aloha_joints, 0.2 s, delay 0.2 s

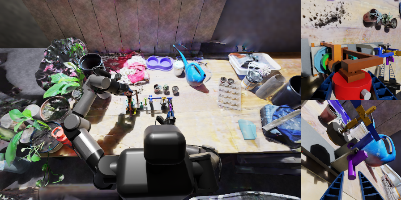R joints -26 -34 66 -111 55 85 -53, 444 -150 64, 97 -20 -15, 1 -57 82, 24. L joints -80 62 -50 -69 107 74 61, 525 159 211, 26 -49 -83, 1 -86 52, 54. Camera -89 27 1154, 51 -2 -86, -3 -100 1
[-1.394, 1.083, -0.876, -1.213, 1.869, 1.297, 1.058, 0.54, -0.447, -0.594, 1.152, -1.932, 0.962, 1.489, -0.925, 0.24]

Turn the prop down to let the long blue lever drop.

[-1.389, 1.080, -0.878, -1.216, 1.866, 1.291, 1.058, 0.13, -0.462, -0.599, 1.137, -1.909, 0.945, 1.469, -0.916, 0.24]
